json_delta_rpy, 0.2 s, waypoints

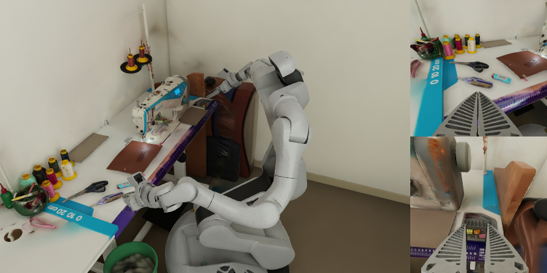R -27 -795 72, 68 -36 -64, -47 -88 0, 43. L 477 87 95, 52 -64 -56, -78 -63 0, 0. Base. Camera 307 1094 1057, -13 -81 -56, -99 16 0

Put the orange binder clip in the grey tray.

{"right": {"position": {"x": -7.7, "y": 3.9, "z": 5.1}, "rotation": {"roll": 0.0, "pitch": 0.4, "yaw": 0.0}, "grip": 0.37}, "left": {"position": {"x": 0.0, "y": 0.0, "z": -0.1}}, "base": {"forward": -0.2, "left": -0.2, "turn_left": 0.0}}
